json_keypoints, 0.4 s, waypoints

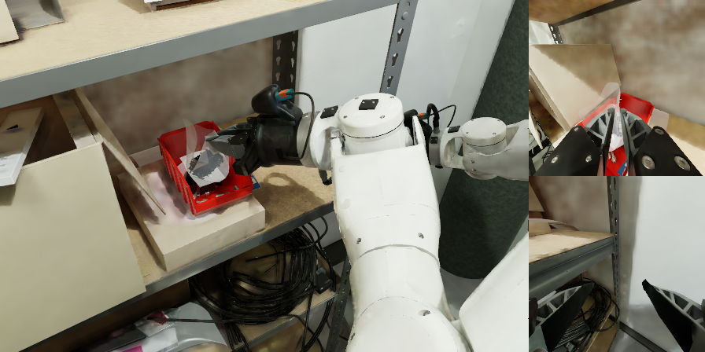R 354 -241 -48, 94 -1 -33, -1 -100 -2, 78. L 495 107 155, 95 4 -32, 4 -100 0, 7. Camera 159 566 599, 35 -65 -68, -88 -48 0
{"right": {"points": [240.7, -240.6, -8.2, 354.5, -192.2, -47.1, 353.3, -290.3, -48.8]}, "left": {"points": [381.0, 102.6, 193.6, 495.2, 93.8, 155.2, 494.0, 121.1, 155.2]}}

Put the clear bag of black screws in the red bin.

{"left": {"points": [381.4, 102.0, 183.3, 495.4, 96.8, 144.7, 494.5, 116.7, 144.7]}}
